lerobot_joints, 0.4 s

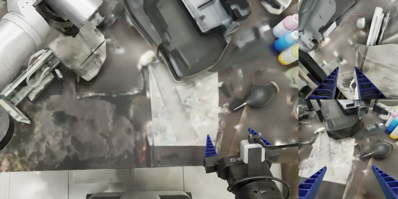R joints 47 -22 13 -142 -7 31 -87, 240 -229 115, 79 11 -60, 15 -99 1, 103. L joints -76 25 -65 -41 53 77 89, 532 211 92, 21 27 -94, -57 -75 -34, 39. Camera 214 7 851, 15 -5 -99, -1 -100 5
{"right_j1.pos": 47.5, "right_j2.pos": -22.1, "right_j3.pos": 12.6, "right_j4.pos": -141.6, "right_j5.pos": -7.3, "right_j6.pos": 30.6, "right_j7.pos": -86.8, "right_grip.pos": 100, "left_j1.pos": -75.9, "left_j2.pos": 25.4, "left_j3.pos": -64.6, "left_j4.pos": -41.2, "left_j5.pos": 53.1, "left_j6.pos": 76.7, "left_j7.pos": 89.1, "left_grip.pos": 37}

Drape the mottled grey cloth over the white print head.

{"right_j1.pos": 47.5, "right_j2.pos": -22.1, "right_j3.pos": 12.6, "right_j4.pos": -141.6, "right_j5.pos": -7.3, "right_j6.pos": 30.6, "right_j7.pos": -86.8, "right_grip.pos": 100, "left_j1.pos": -77.1, "left_j2.pos": 28.8, "left_j3.pos": -63.9, "left_j4.pos": -47.0, "left_j5.pos": 53.9, "left_j6.pos": 80.7, "left_j7.pos": 87.8, "left_grip.pos": 38}
